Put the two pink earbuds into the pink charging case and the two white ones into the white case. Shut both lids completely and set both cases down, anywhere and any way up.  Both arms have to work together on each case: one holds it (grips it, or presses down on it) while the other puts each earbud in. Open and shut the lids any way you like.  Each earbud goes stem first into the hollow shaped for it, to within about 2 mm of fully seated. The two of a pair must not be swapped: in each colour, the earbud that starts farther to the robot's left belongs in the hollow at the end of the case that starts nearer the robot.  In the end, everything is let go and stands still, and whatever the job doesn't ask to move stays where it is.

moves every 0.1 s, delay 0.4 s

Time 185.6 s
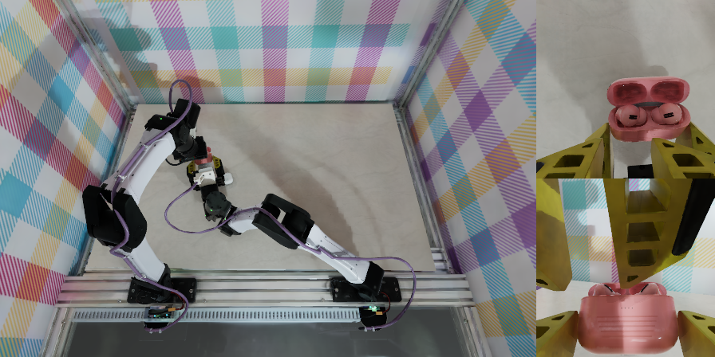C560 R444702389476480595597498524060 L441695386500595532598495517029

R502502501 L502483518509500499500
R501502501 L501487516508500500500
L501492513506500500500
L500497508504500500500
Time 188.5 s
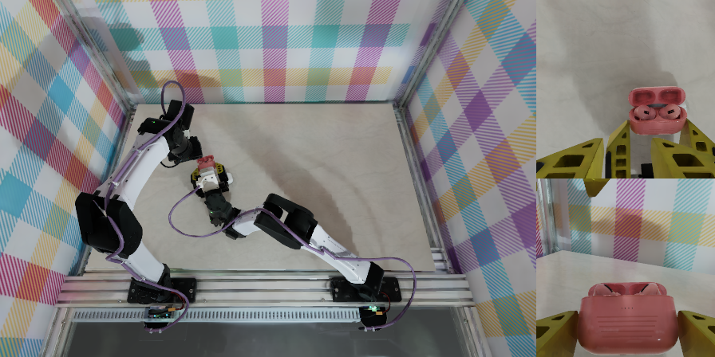C560 R445712384467498594594491533060 L434693382496593537597494525029

R495539466471489486490 L436499436499469499500
R500538472472493485490 L439501435498470499500
R501526478477496489490 L446502440497473499500
R501513482482498493490 L454503444496477498500
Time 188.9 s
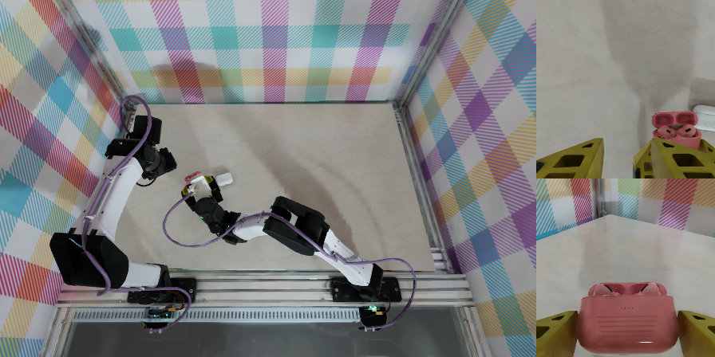C560 R436716371449523583585495553060 L413690368485591539586492551029

R503508484487498496490 L466504454496483498500
R504506484491499498490 L475505461496488497500
R505507484493499498490 L487504472497494497500
R506507484494499499490 L495504480498497496500
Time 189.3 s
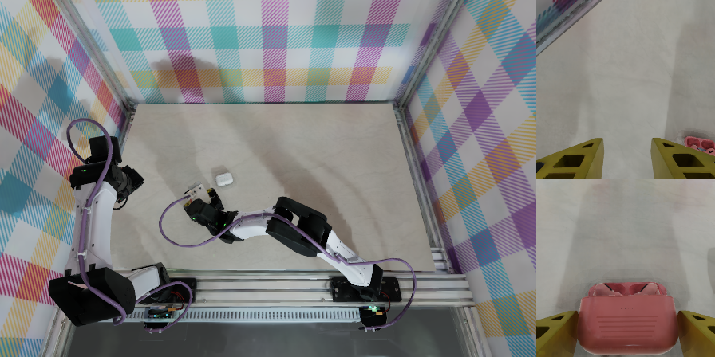C560 R437729365451550572581496558060 L391689351473590534564491576029

R506507484495498498490 L503504487498500496500
R506508484495498498490 L507504491499501496500
R506506486496498499490 L509503492499502496500
R505503487497499500490 L509503493499501496500
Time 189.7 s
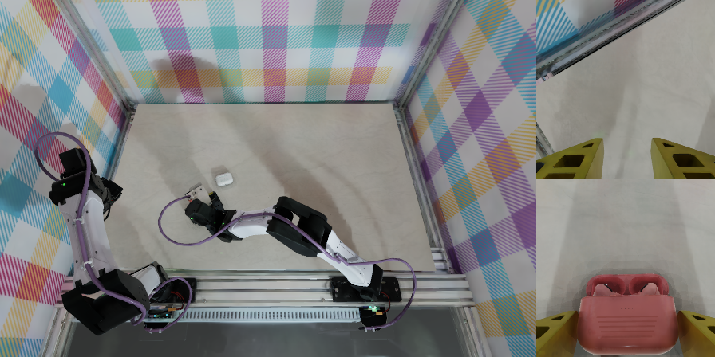C560 R438732363452555569582498558060 L382689342467590528553493584029

R505503488497499499490 L508503493499501496500
R505503488498498499490 L508503493499501496500
R505503488498498499490 L507503494499501496500
R505503488498498499490 L505502495499501497500
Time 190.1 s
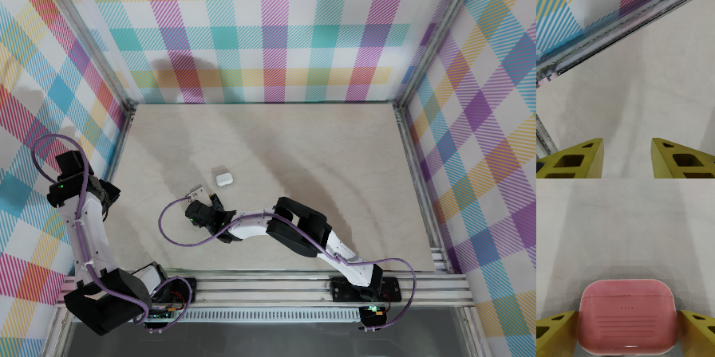C560 R438733362453556568581499558060 L381689342467590528553493584029

R504503490 L503502498
R502502494 L502501499
R502502497
R502502499
